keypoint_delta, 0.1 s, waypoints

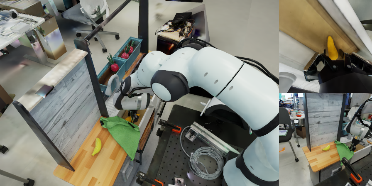R -54 985 663, -15 99 -6, 34 -1 -94, 57. Camera 914, 0 74 67, 100 0 0

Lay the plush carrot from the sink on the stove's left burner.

R499500499515500463488500537
